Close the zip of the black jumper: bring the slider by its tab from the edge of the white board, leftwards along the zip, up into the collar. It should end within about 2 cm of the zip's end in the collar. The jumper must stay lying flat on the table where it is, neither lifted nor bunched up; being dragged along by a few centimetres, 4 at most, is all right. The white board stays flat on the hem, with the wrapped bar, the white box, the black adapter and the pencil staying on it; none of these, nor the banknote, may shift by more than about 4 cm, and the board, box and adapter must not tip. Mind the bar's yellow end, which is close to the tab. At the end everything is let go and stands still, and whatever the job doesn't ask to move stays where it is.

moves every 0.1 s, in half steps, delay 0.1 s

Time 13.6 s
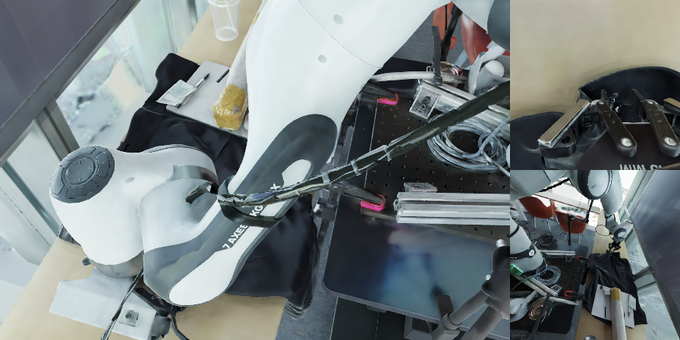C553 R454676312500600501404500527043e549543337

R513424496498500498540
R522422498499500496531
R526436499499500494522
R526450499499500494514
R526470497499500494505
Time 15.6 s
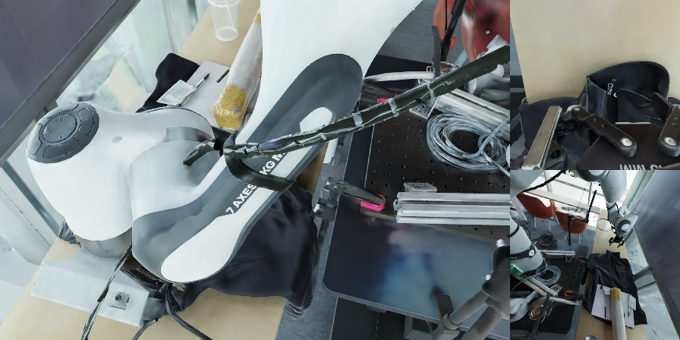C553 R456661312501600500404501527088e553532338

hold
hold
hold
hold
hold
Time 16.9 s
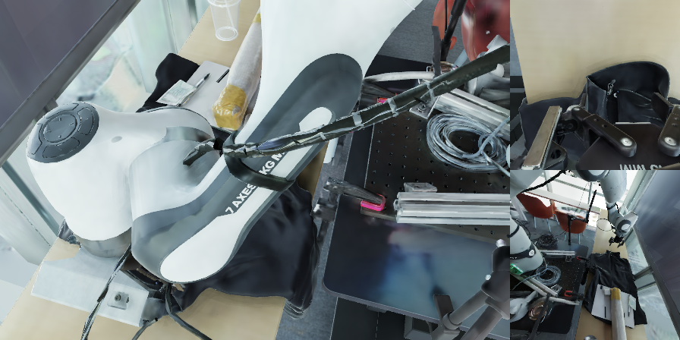C553 R456661312501600500404501527088e553532338

done
